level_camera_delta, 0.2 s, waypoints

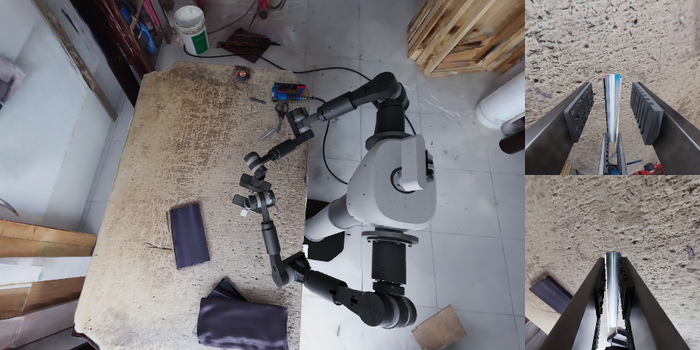R -52 1300 334, -18 98 -2, 93 16 -33, 12. L -79 1296 253, -14 98 14, -93 -18 33, 37. Camera 1436, 0 95 31, 100 0 0

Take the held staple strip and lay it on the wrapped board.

R500500500500500500488 L502504502500500499463
